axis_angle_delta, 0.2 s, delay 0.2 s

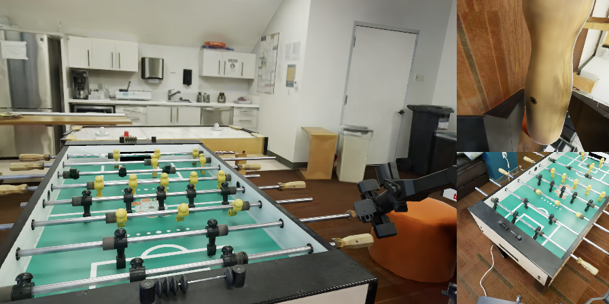R 461 -502 73, 49 -60 -63, 55 -34 76, 37. Camera 237 582 489, 59 -77 -22, -78 -62 6

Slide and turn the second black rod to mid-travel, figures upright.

position: -1.5 2.0 1.9; rotation: 0.58 0.32 0.75 0.2; gripper: 5.5
